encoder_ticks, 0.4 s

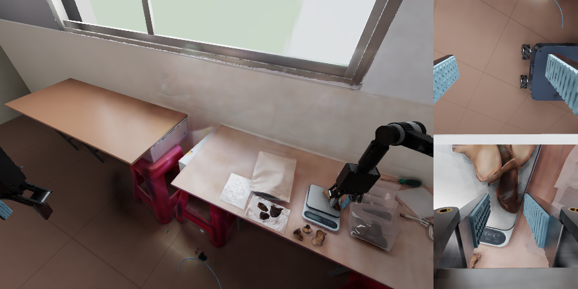R joints -15 41 -59 88 75 23, 554 -476 55, 0 0 -100, -21 -98 0, 37. L joints -22 6 -110 80 -111 152, 364 445 315, -3 1 -100, 1 -100 -1, 84. Torso joints 135. Base. Camera 107 4 764, 75 -1 -66, -1 -100 0
1872,2511,1372,3044,2901,2304,37,1799,2116,795,2957,782,3774,84,135,0,0,2048

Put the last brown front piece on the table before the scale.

1862,2518,1381,3043,2891,2302,23,1799,2116,795,2957,782,3774,84,135,0,0,2048
